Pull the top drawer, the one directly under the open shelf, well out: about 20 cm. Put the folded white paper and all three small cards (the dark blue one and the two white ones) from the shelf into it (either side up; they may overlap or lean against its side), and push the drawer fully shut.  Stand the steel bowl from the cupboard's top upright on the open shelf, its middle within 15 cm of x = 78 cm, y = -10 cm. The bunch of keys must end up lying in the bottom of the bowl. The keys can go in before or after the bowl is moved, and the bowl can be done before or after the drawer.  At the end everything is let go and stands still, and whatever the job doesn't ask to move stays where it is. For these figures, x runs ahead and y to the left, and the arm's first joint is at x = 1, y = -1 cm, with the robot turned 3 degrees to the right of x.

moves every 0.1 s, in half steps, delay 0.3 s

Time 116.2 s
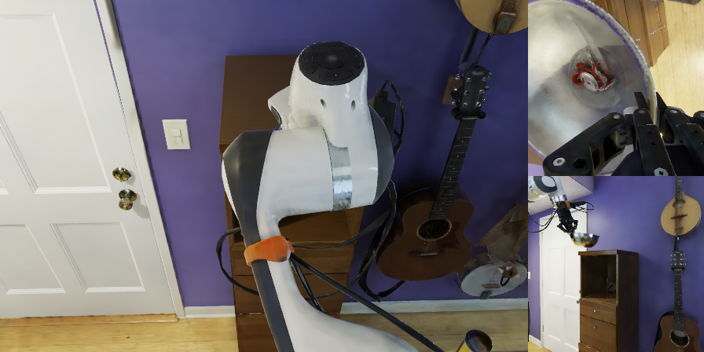C542 R519635389505591541481541411010e523644266

R509594496507490492490e527550444
R508604498506488494490e529554445
R508590498506490494490
R508592498509490494490
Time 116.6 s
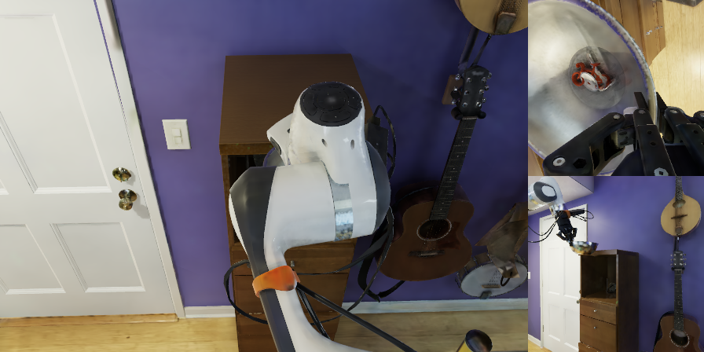C542 R519647388503591541486541410010e526649260

R508596498509488494490
R507604500509486494490
R505590499508488495490
R503592502508490495490
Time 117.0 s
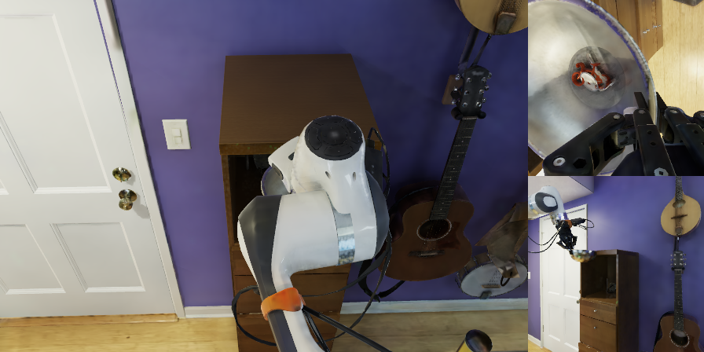C542 R519659388501591541491540409010e529654255

R503594507509490494490
R503602511509490494490
R501586510507492492490
R500586516506494494490
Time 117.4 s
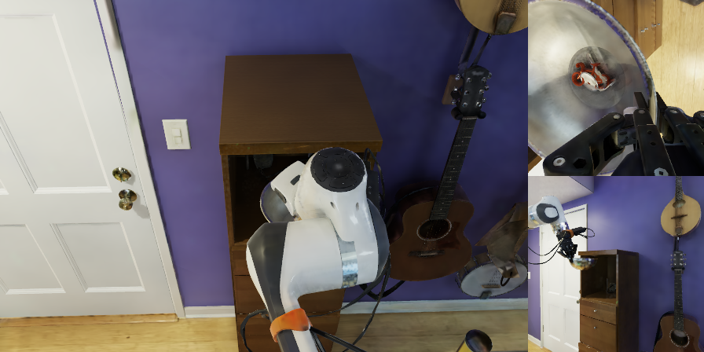C542 R519670388499591541495541409010e531658251

R499586525508494495490
R501594533508496495490
R500580528506496494490
R497582531506496494490
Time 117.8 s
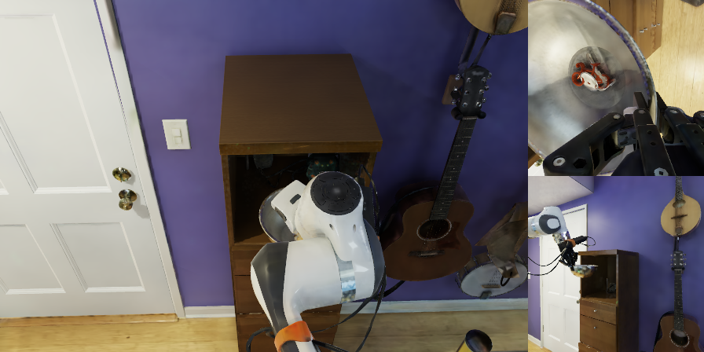C542 R520684390498591541498541409010e533661249

R499584537506498494490
R499592544506498494490
R498580538504498493490
R496582542504498493490
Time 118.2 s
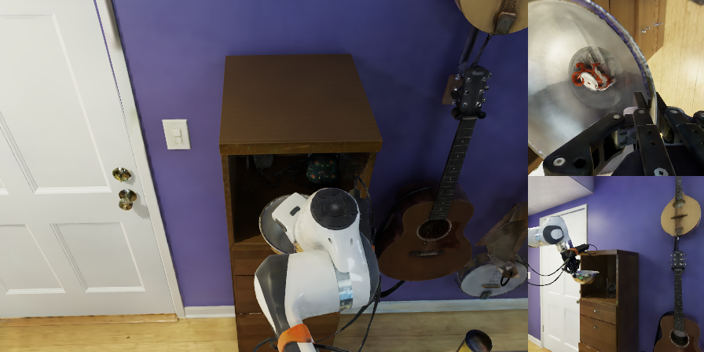C542 R520694394497591541499541409010e534662250

R494582545504500493490
R492588551504500493490
R490572540503500495490
R487562553
